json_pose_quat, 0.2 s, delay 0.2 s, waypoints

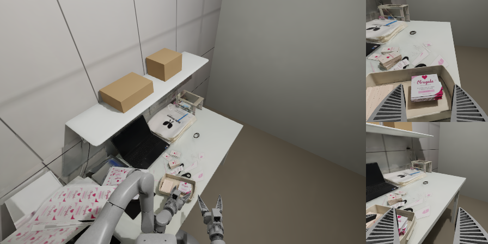R 347 -258 236, 94 0 -33, 0 -100 -1, 119. L 436 -101 109, 75 -36 -56, -43 -90 0, 100. Camera -63 -61 1311, 70 -3 -72, -1 -100 3
{"right": {"position": [0.347, -0.258, 0.236], "rotation": [0.004, -0.817, 0.003, -0.577], "gripper": 0.119}, "left": {"position": [0.436, -0.101, 0.109], "rotation": [0.105, 0.861, -0.196, 0.458], "gripper": 0.100}}

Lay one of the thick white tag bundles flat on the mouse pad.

{"left": {"position": [0.437, -0.100, 0.110], "rotation": [0.105, 0.862, -0.194, 0.456], "gripper": 0.099}}
